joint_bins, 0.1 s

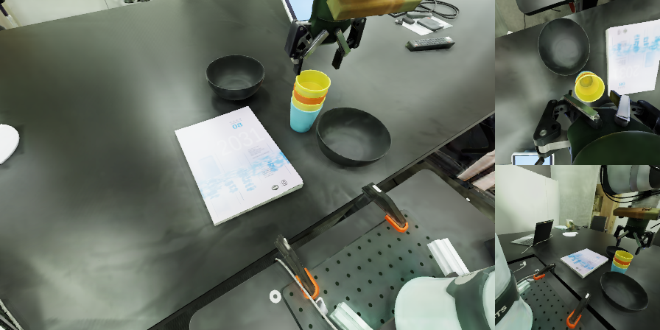R joints -16 5 4 -139 -2 144 1, 476 -96 168, 0 0 -100, 20 98 0, 89. Camera 132 261 473, 50 -29 -82, -47 -88 2

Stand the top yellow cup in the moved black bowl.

128 129 128 128 128 129 128 254
